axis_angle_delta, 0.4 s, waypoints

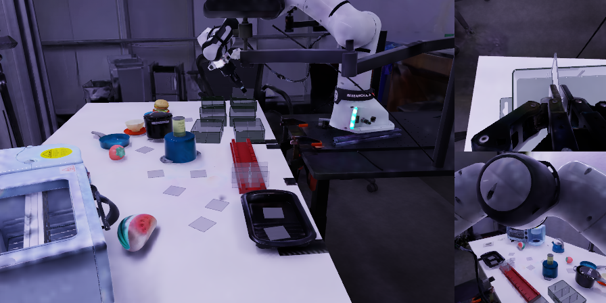R 330 -569 88, -59 -5 -81, -5 100 -2, 7. Camera 500 1313 534, -4 -92 -38, -100 5 0

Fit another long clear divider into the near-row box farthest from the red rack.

position: 0.5 -0.4 -0.8; rotation: -0.15 0.98 0.09 6.6; gripper: 0.0
